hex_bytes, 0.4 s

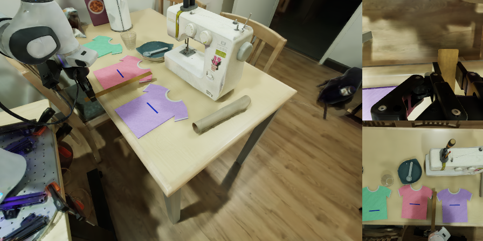R -358 502 523, 1 100 3, -59 -2 81, 25. Camera 552, 1 78 62, 100 -1 0

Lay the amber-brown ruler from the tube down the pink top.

806A3E8097FC8077F4FF5
